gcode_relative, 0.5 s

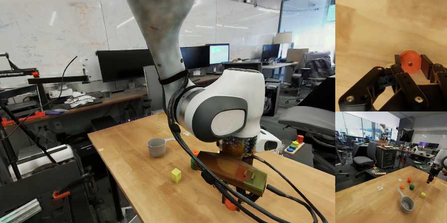R 521 -151 48, 0 1 -100, -29 96 1, 36. Camera 209 -355 429, 51 80 -32, 83 -55 -6

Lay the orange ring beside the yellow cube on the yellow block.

G91 G1 X-13.3 Y72.7 Z14.1 A-0.1 B0.2 C-0.1 S0.0
